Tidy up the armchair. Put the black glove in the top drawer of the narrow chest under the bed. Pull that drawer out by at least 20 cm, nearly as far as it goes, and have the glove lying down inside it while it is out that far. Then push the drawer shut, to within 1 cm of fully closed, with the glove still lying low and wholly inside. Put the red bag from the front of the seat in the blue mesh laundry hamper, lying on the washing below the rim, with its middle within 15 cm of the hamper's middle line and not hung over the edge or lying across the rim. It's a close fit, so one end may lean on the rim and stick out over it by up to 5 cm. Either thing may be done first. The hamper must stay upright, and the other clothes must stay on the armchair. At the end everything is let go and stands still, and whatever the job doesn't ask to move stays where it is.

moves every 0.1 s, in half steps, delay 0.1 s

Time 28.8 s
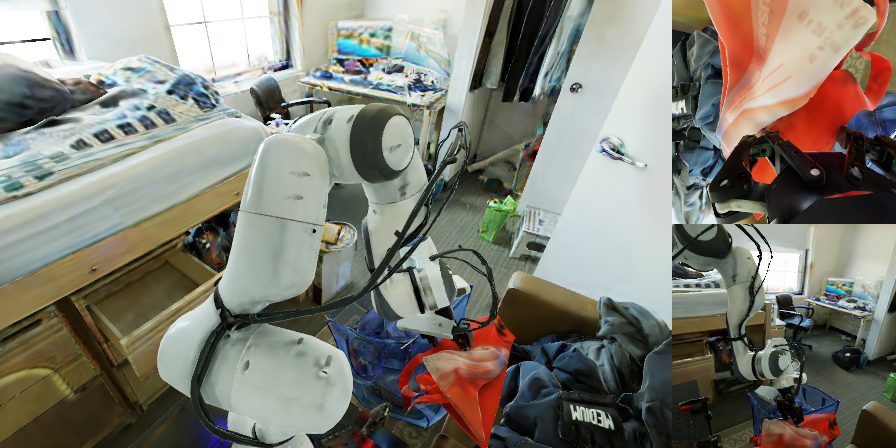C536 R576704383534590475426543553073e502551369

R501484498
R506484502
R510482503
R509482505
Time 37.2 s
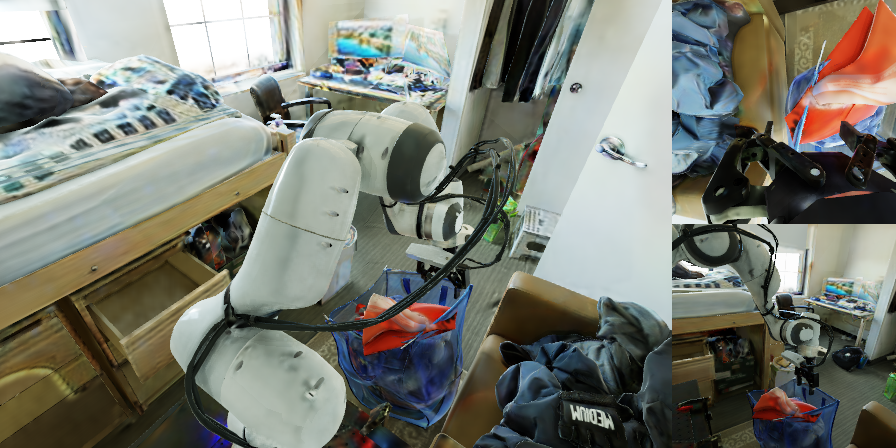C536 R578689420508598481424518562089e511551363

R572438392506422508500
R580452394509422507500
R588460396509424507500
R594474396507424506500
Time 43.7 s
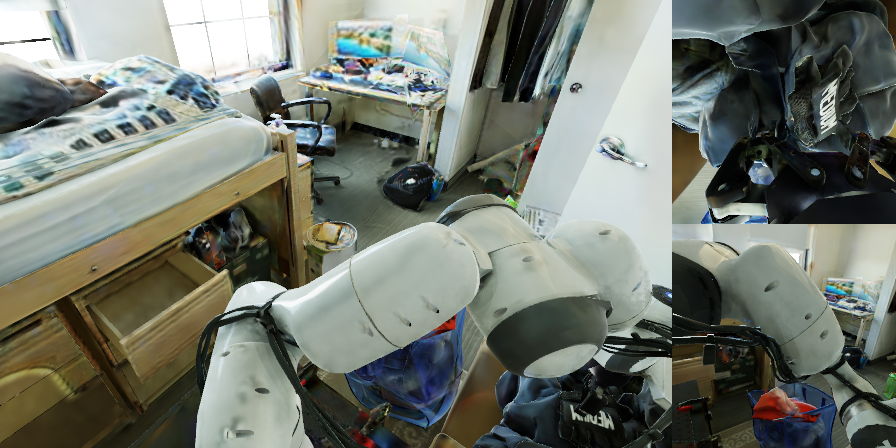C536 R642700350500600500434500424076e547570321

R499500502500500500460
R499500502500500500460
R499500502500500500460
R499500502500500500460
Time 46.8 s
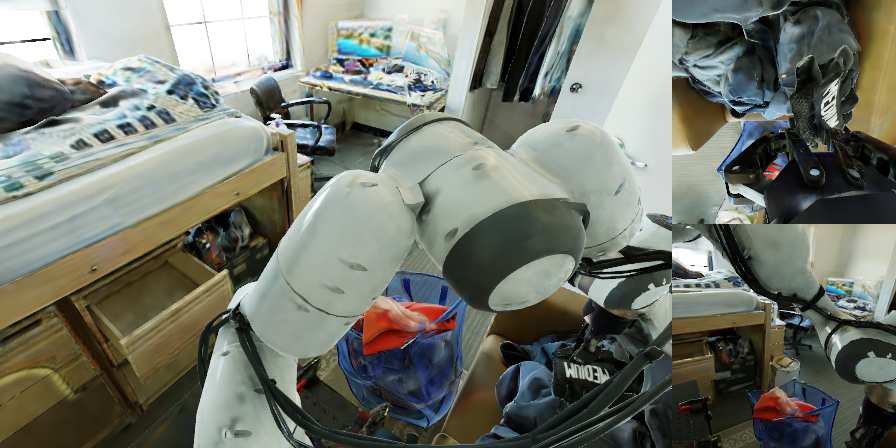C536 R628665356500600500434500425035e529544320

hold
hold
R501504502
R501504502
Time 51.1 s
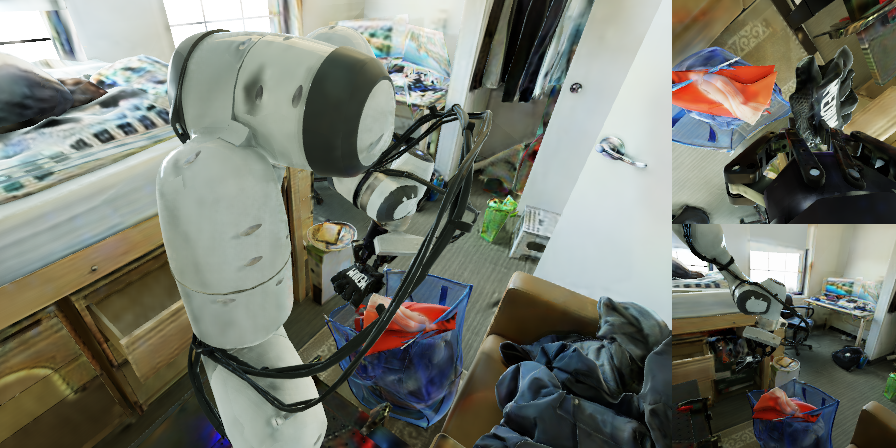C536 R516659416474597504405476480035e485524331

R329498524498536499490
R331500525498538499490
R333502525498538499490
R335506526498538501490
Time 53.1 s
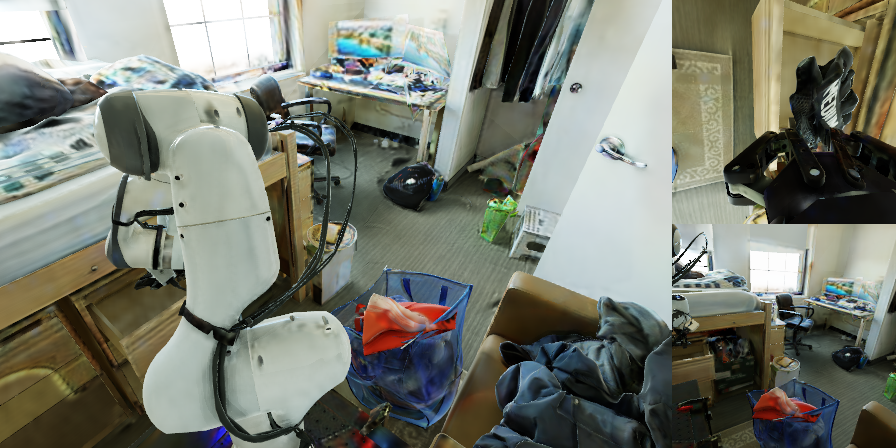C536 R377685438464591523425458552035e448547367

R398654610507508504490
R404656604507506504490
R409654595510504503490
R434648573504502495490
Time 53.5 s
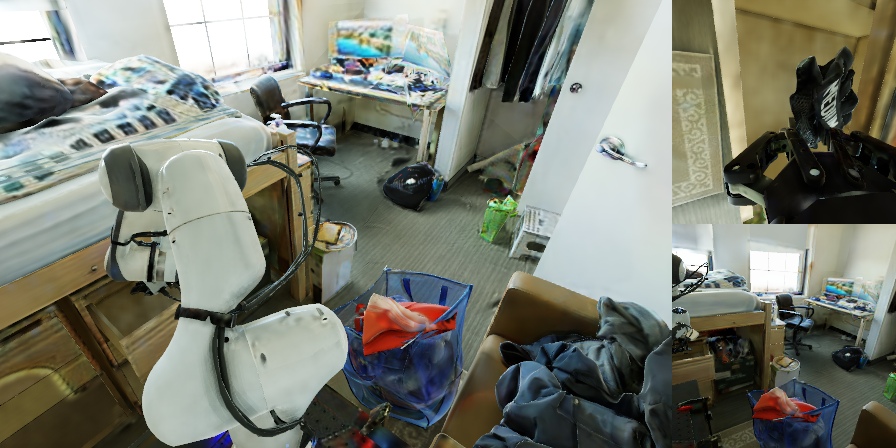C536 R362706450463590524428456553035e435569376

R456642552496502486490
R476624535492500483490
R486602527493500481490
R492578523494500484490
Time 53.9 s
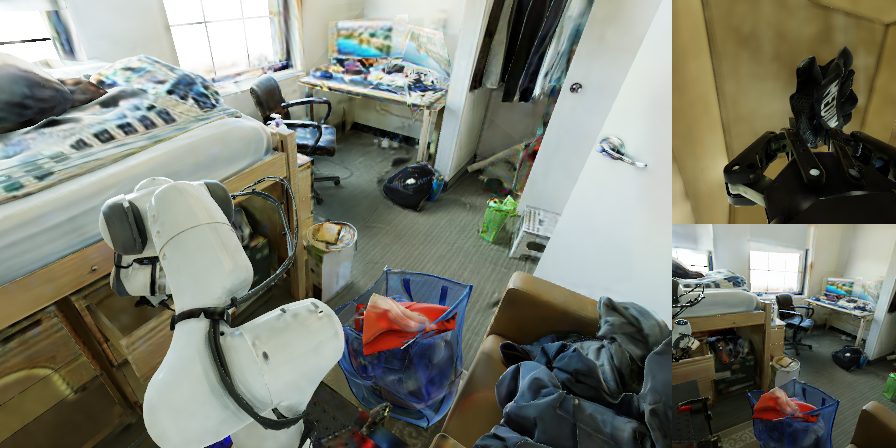C536 R356727455468592521426461555035e425590378

R497562518496500486490
R499538516499500489490
R502520513500500492490
R505508512
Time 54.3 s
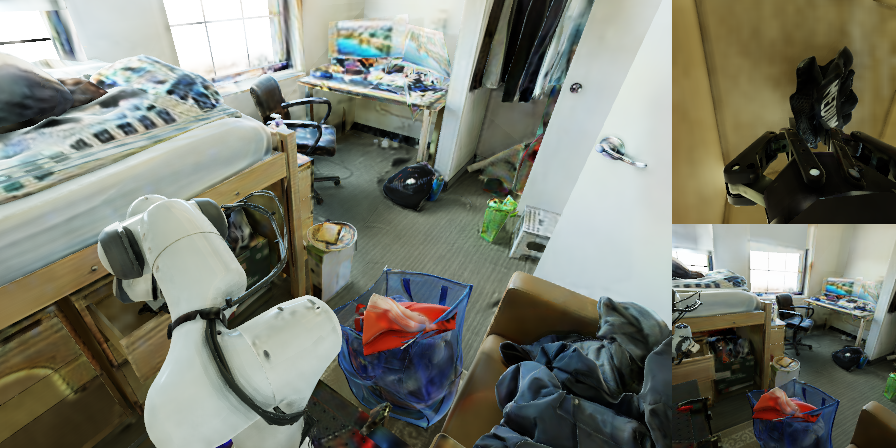C536 R355735456472594518424466556035e422599377

R508504509
R511504505
R512504503
R510504503
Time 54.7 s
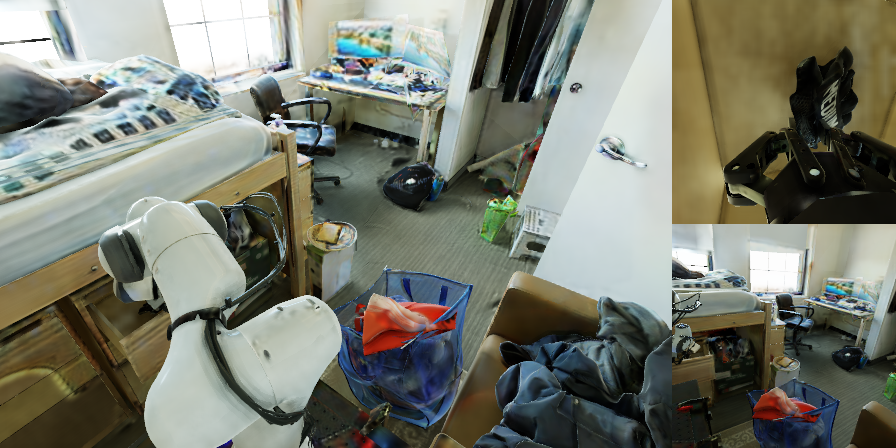C536 R355736457473594519424467556035e421600376

R506504500
R504504499
R502502499
hold
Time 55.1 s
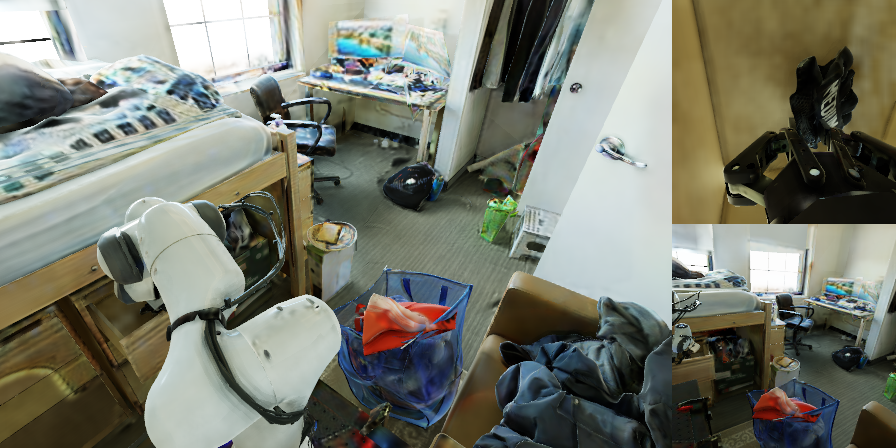C536 R355736458474595519423468556035e421600376

hold
hold
R501502498499500502519
R501502498499500502519
R501500498499500502519
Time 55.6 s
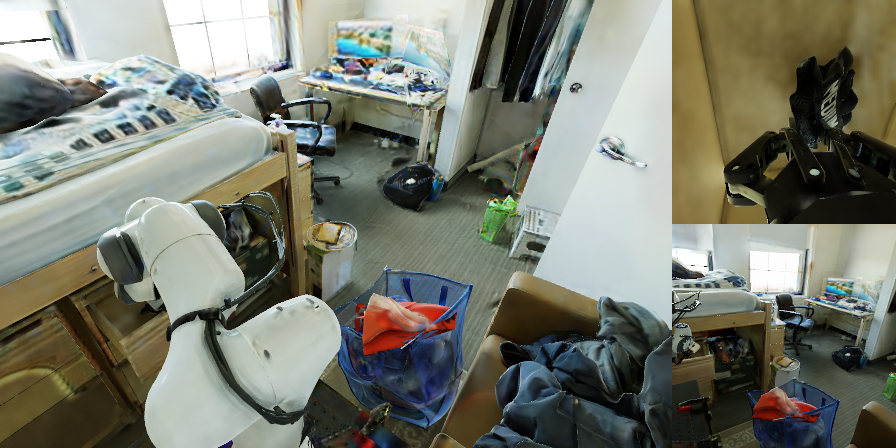C536 R356736458475595519423468556038e421601376

R500500500499500502512
hold
R499496502
R498494501
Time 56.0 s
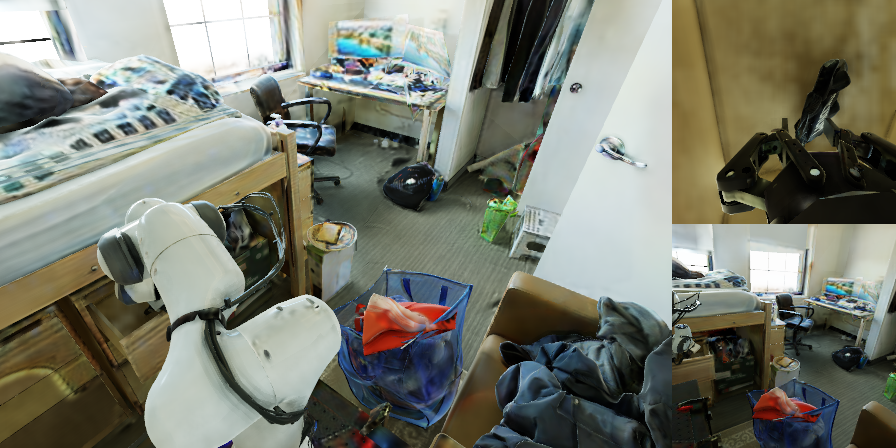C536 R356737457475595519423469556053e421601376

R498494501
R496496501
R496496499
R496496499
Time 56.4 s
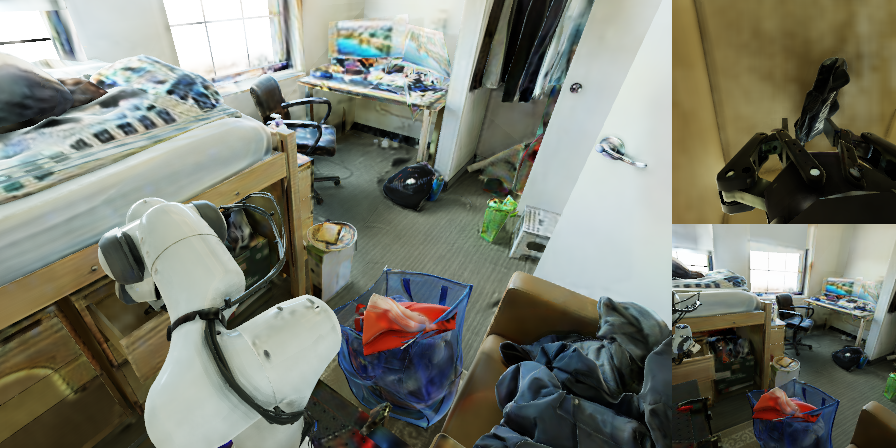C536 R356737458474595519424468556053e421601376

hold
hold
hold
R500476500503500503500
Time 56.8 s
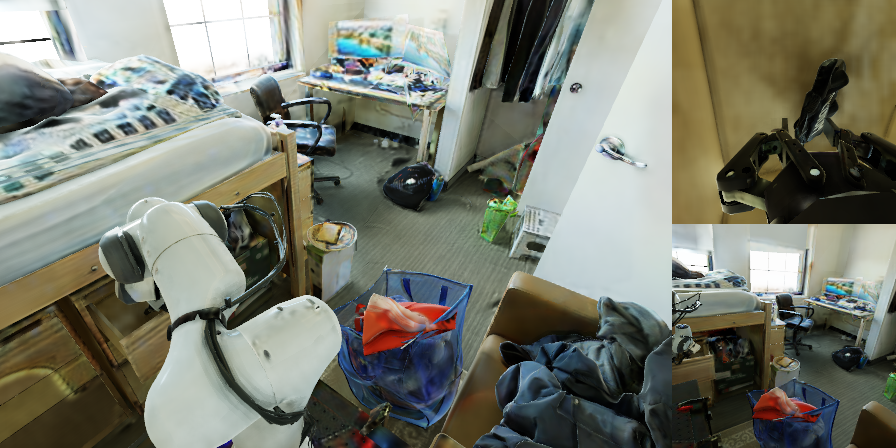C536 R356737457474595519424468556053e421601376

R500456500506500508500
R501422496511500513500
R505398491512500518500
R524380476508500515500
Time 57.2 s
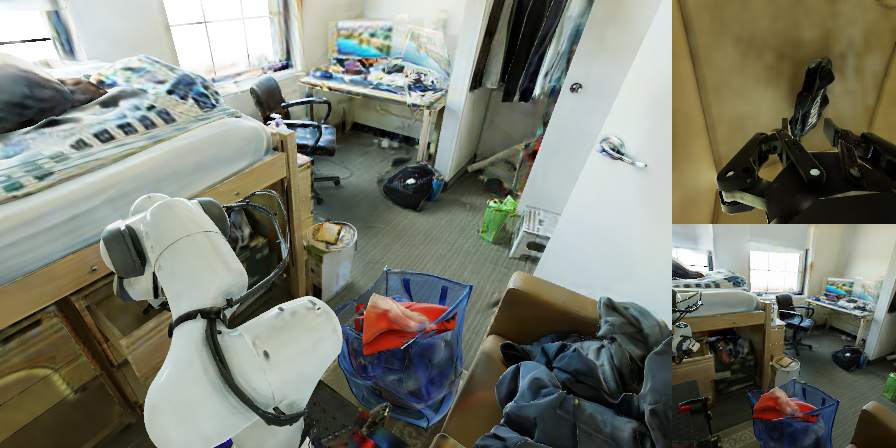C536 R353731460468592524426460554053e423597377

R541370460505500512500
R564374441
R581380427
R597394413493500494500
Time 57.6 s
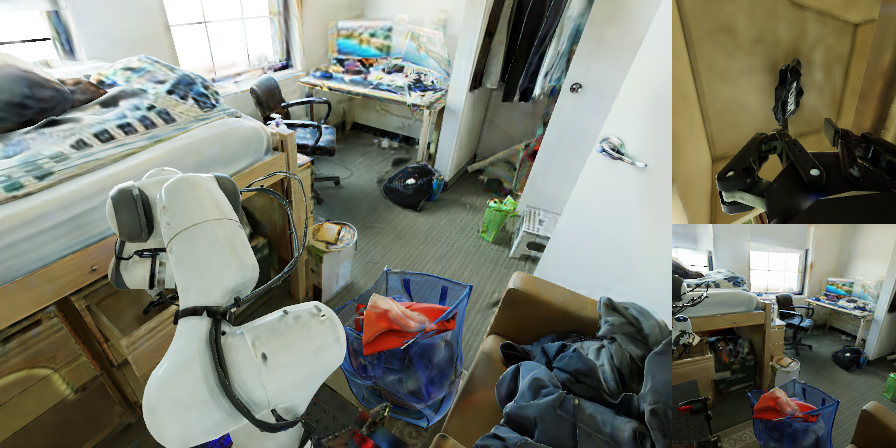C536 R355713459460587529429451551053e431582380

R608404406492502491500
R617430394491502489500
R622450385489502487500
R626470380488504484500
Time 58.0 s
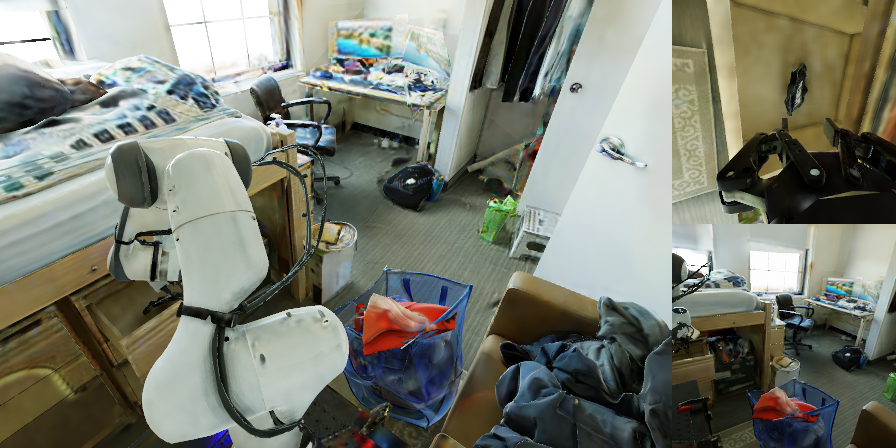C536 R366700449462589527428454551053e439564376

R625482382490504485500
R616484392491504487500
R608484400491504489500
R594484419493504490500
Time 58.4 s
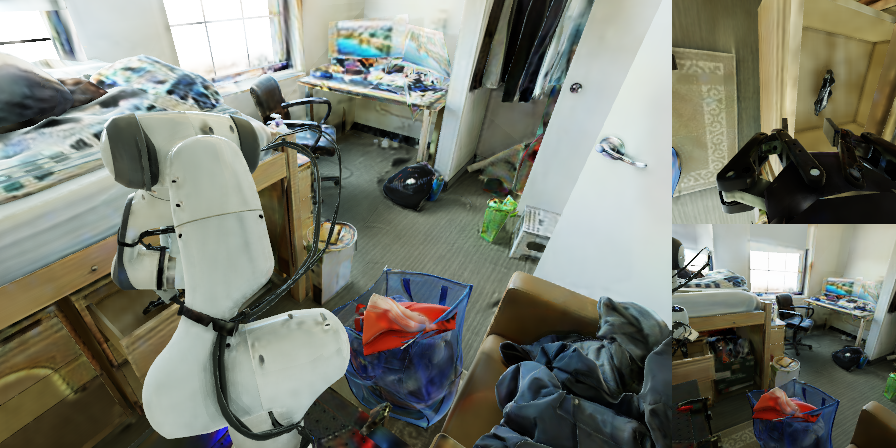C536 R381698433468592522425461553053e445553371

R581484434494506492500
R556484456495506495500
R537486473497506495500
R524490488499506498500
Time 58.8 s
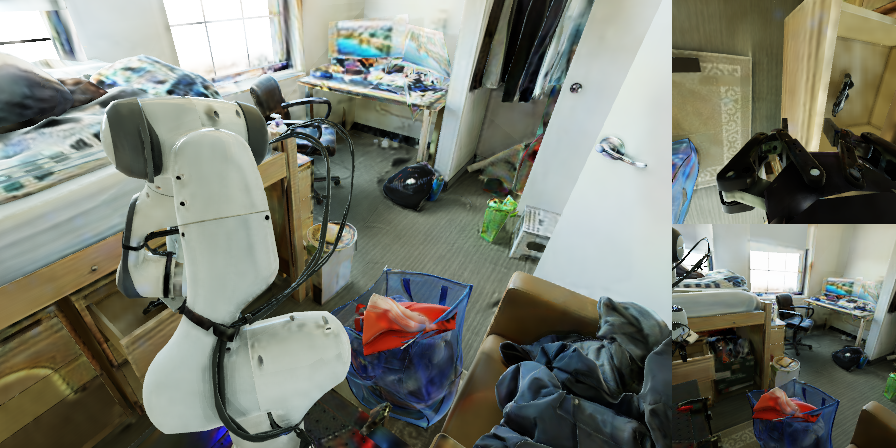C536 R391697424471594520423465554053e449548368

R516492496
R513494498
R513496499
R511496499
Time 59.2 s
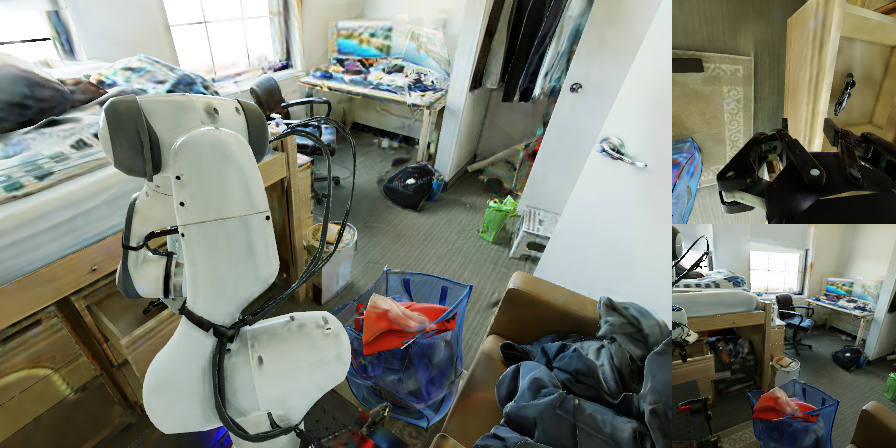C536 R392696423472594520424465555053e449546367

R506496500
R504496499
R502498501
hold
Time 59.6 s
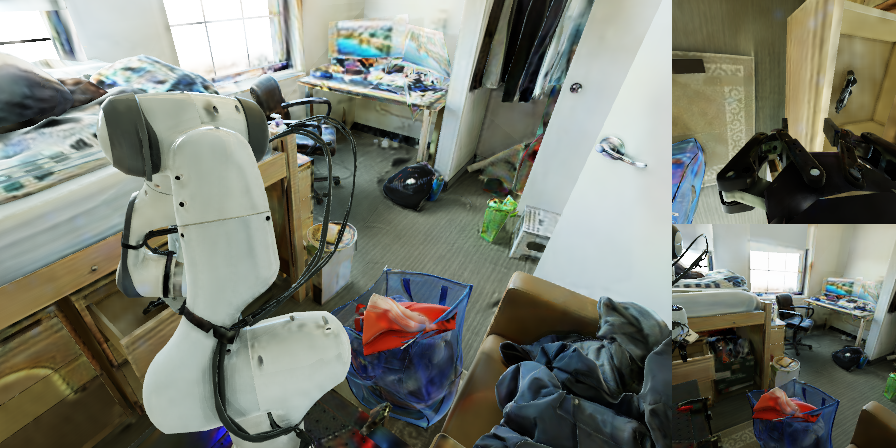C536 R393696423472594520425466556053e449546366

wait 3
R500522500499498498500
R501542498
R501574498495498495500
R500600500496500493500
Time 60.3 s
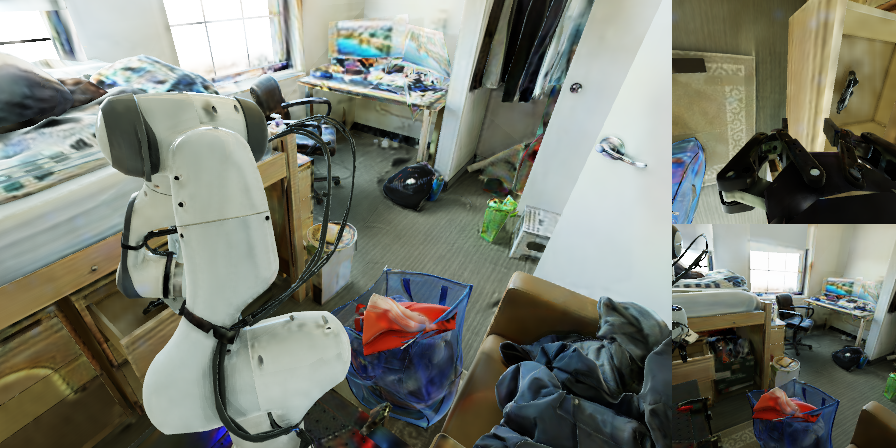C536 R394697422473594519424467556053e448547367

R498620506496500493500
R492632512496500493500
R478622525
R464608538
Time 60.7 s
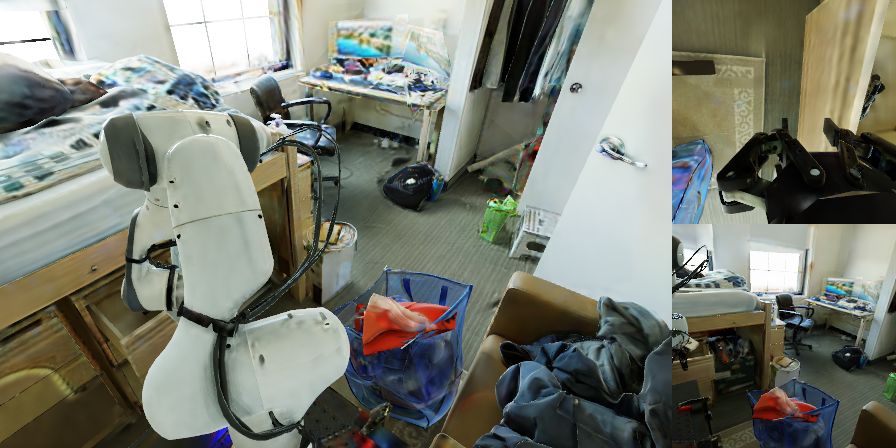C536 R395710420477596515422472557053e443554372

R453576549505500504500
R447550554507500504500
R445534555509500507500
R445526553510502509500
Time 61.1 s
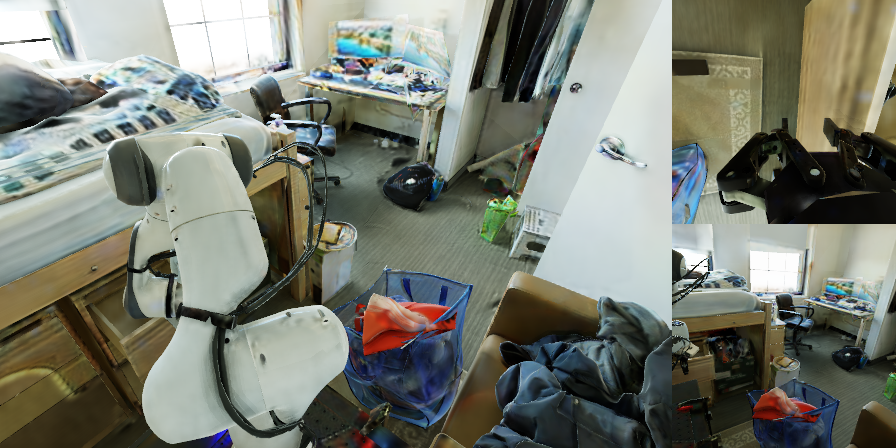C536 R389719424476596516422471556053e439564376

R436528559511502513500
R421528567514502516500
R403530578517500521500
R390530585518500524500
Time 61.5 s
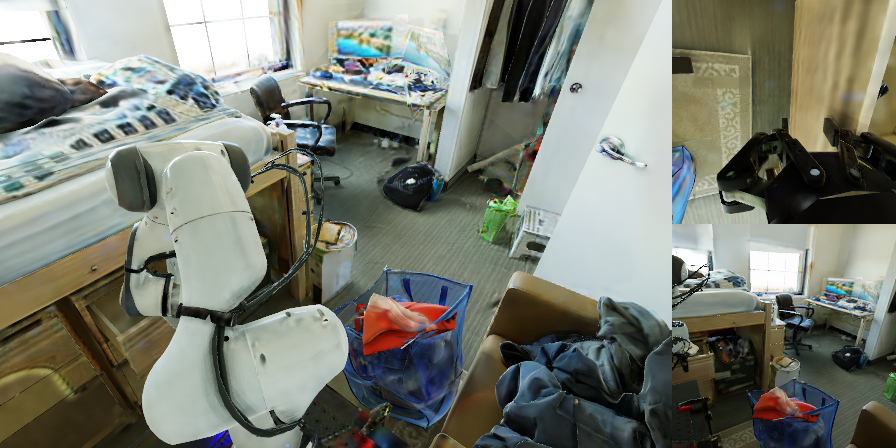C536 R383720430473594520424466555053e437569378

R386532588518500526500
R386532588516500525500
R388532587516500525500
R390532587518500526500
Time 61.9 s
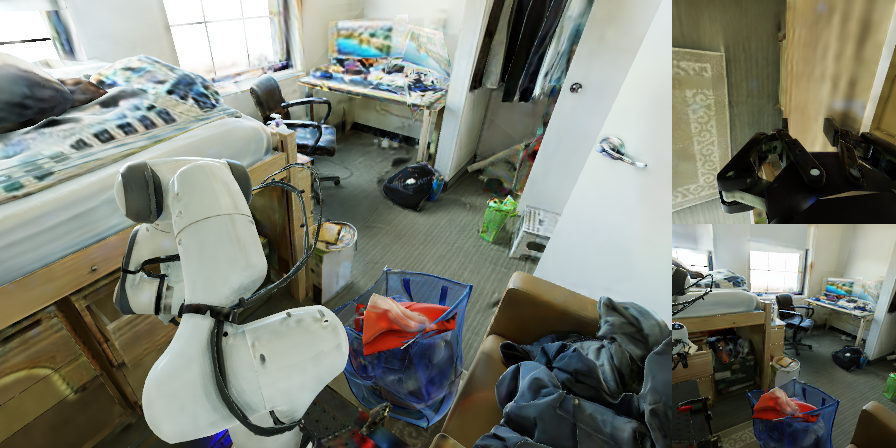C536 R369721440465590526427456552053e436578381

R390532587518500526500
R392534586517502528500
R397532583518502526500
R406532581518502526500
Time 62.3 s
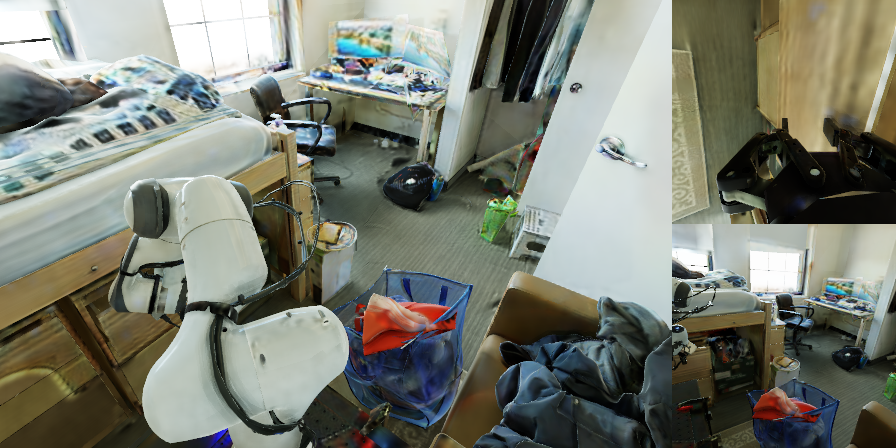C536 R355723449456584532431446548053e434589383

R421530573516502523500
R433528566513502520500
R451526557512504516500
R462524547511504513500
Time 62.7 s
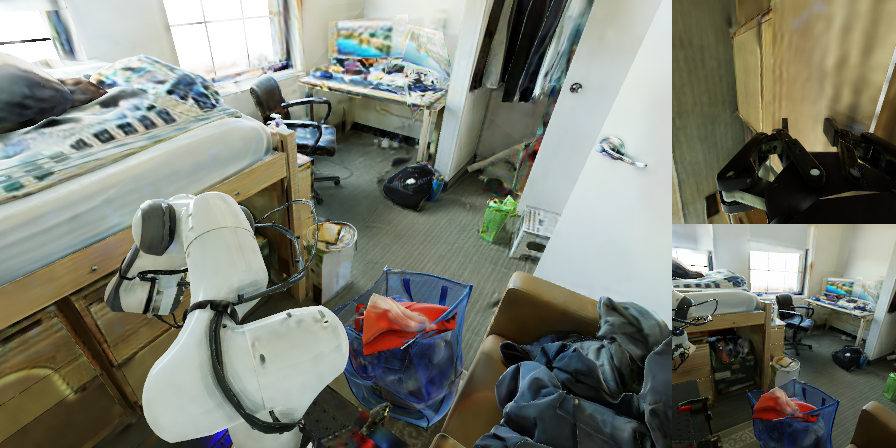C536 R344724457449578536436437545053e433601384

R472522540507504510500
R478520535506504508500
R481520532505502505500
R484518529
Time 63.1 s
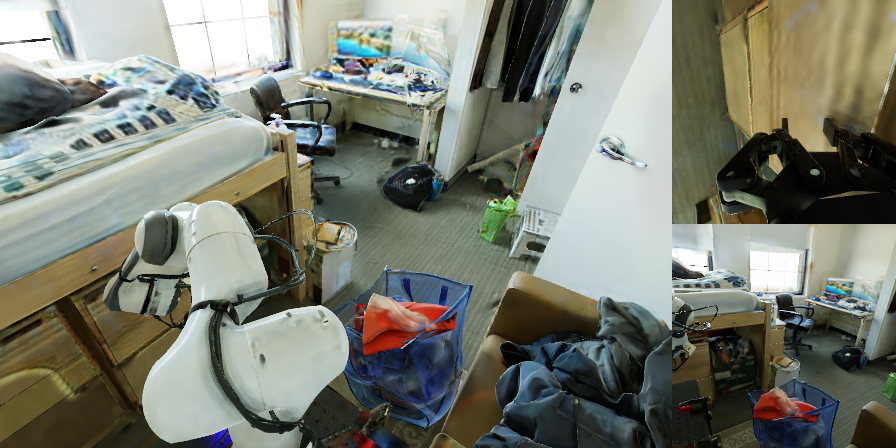C536 R339725460446575539439434544053e432607384

R487518525
R489518524
R490518522
R492518521
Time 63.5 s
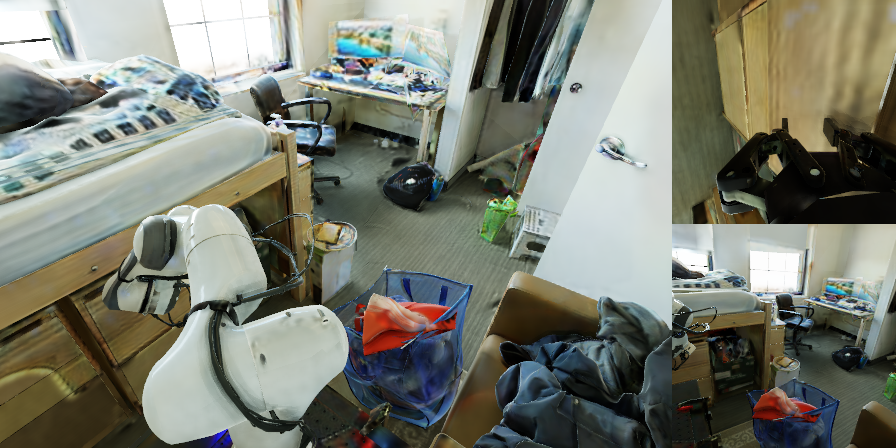C536 R337725462445574539440433543053e431609383

R492518521
R495518519
R495518519
R495518519
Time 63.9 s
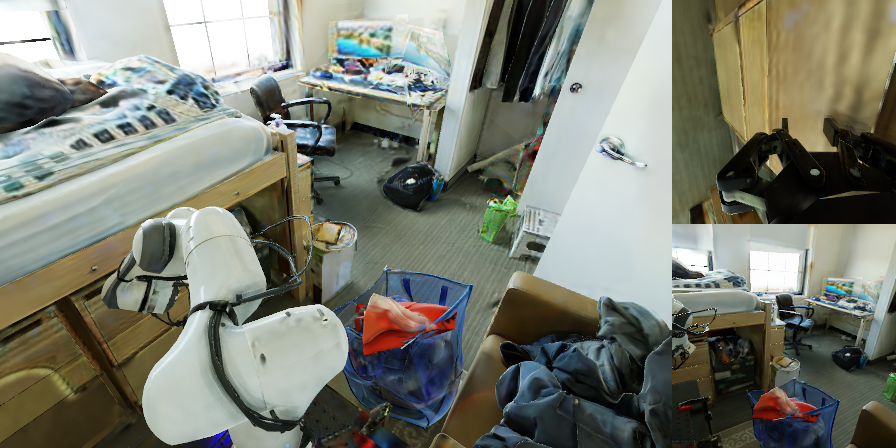C536 R336725463445574539440433543053e430610382

R493518519
R492518521
R490516520
R500500500500500500500
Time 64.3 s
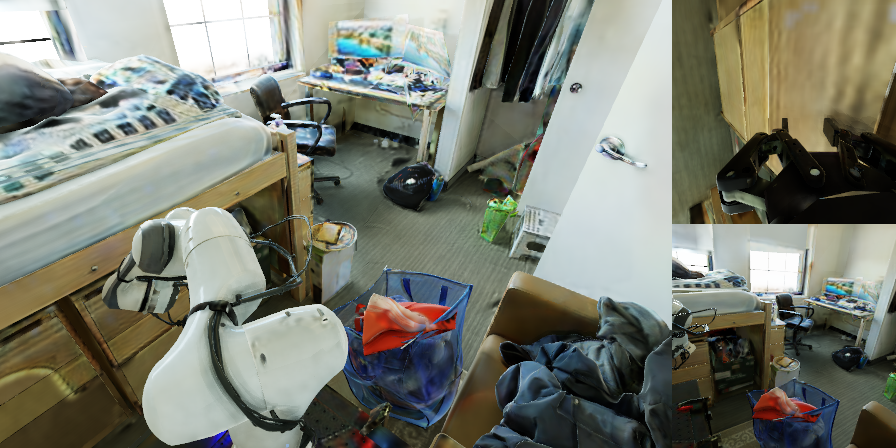C536 R336725463445574539439433542053e430609382

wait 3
R515494492499500498500
R528488481497502497500
R551478467493502494500
R575472455493504490500
R601470444489504487500
R618466436488504484500
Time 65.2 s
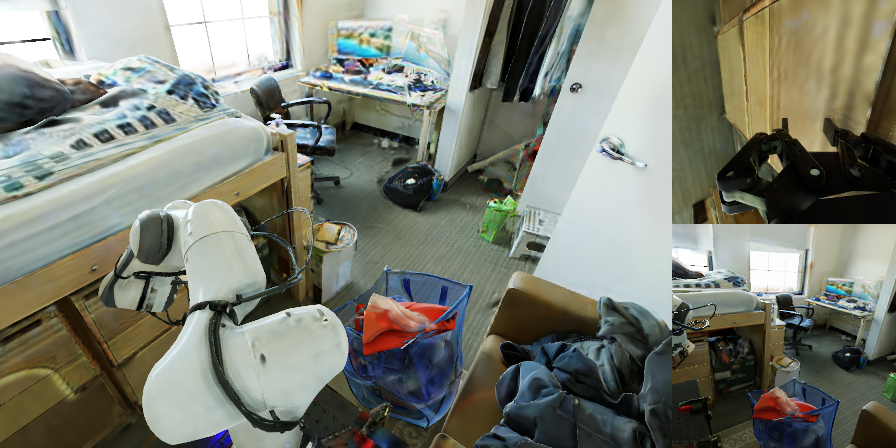C536 R338721460446576538438434544053e431603383

R620468436488502484500
R616468435490502485500
R602472442491502487500
R588478446491502489500
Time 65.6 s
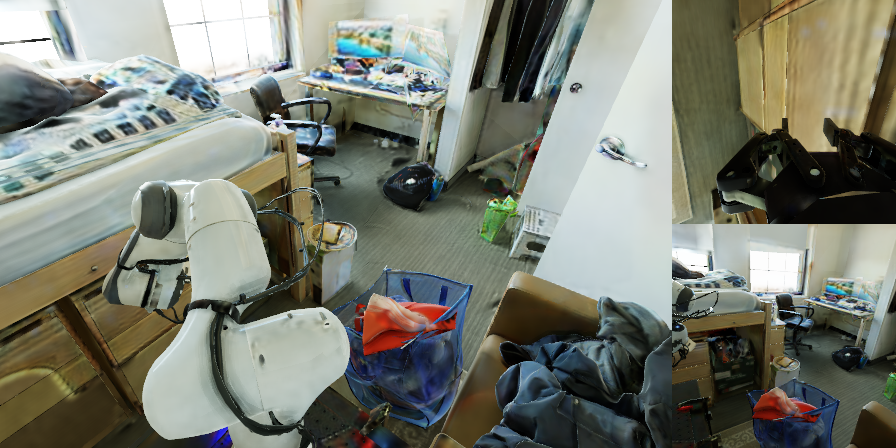C536 R350716453451580535435440547053e436590385

R565486460494502492500
R546494476495502495500
R531498486
R523504492
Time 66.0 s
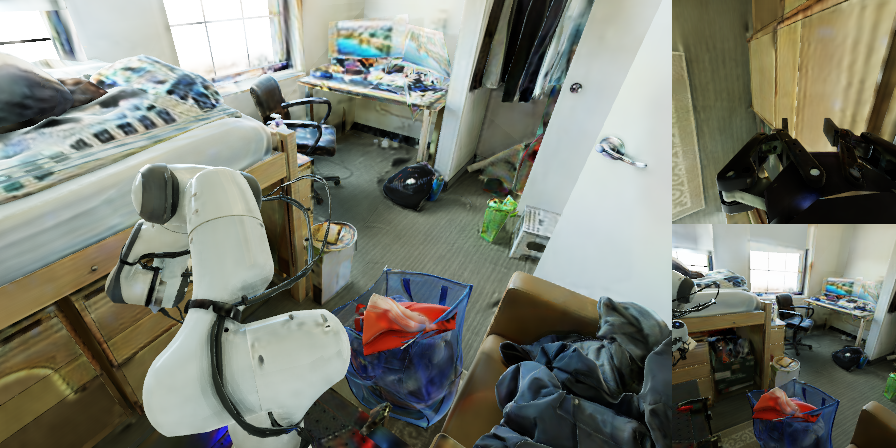C536 R357713448454583532433443548053e439582384

R520506495
R520506497
R516504501
R512500501
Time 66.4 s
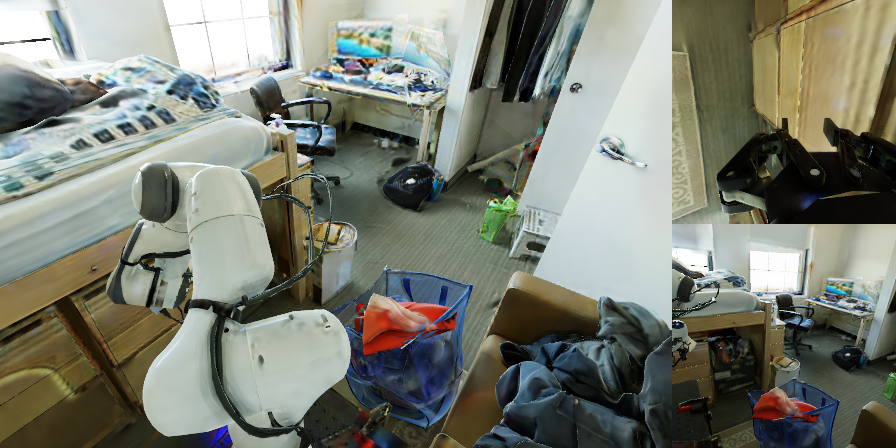C536 R359714447455583532432444548053e439581384

R504498501
hold
R496498499
R496500499
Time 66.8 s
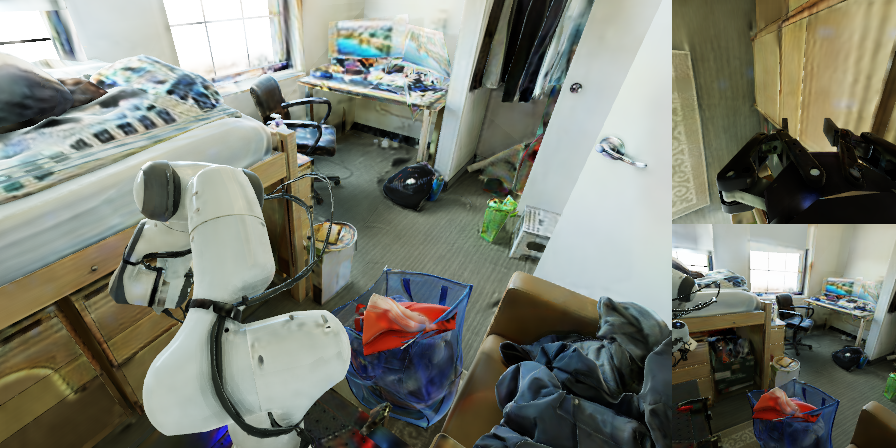C536 R360714448455583532433445549053e440581384

hold
hold
R496500499
hold
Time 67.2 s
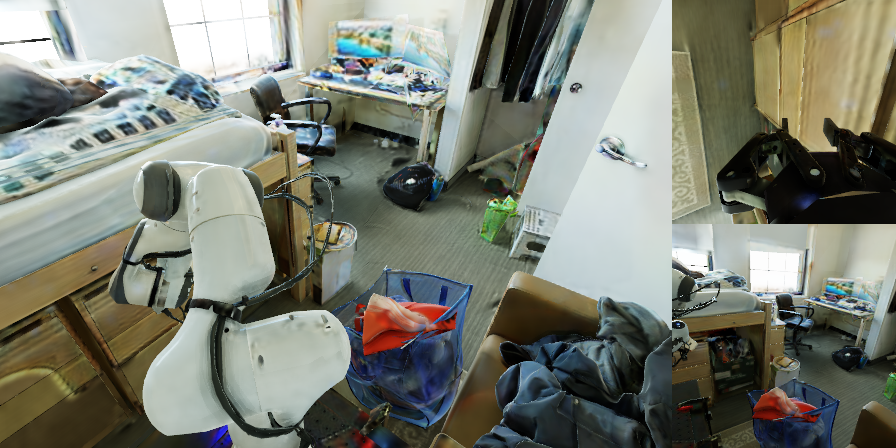C536 R360714448455583532433445550053e440581384

hold
hold
hold
hold
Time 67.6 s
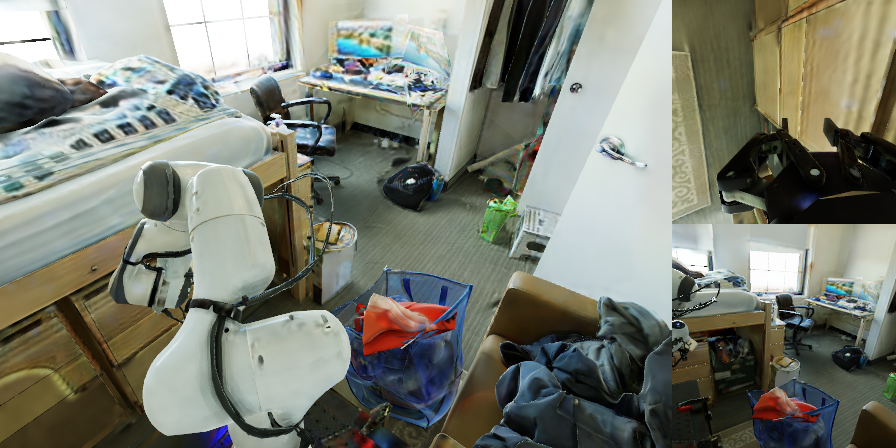C536 R360714448455583532433445550053e440581384

hold
hold
hold
hold
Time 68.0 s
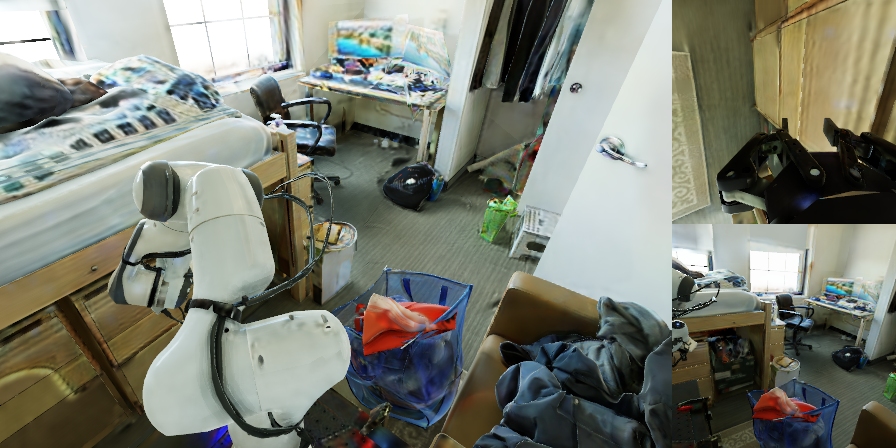C536 R360714447455583532433445549053e440581384

done
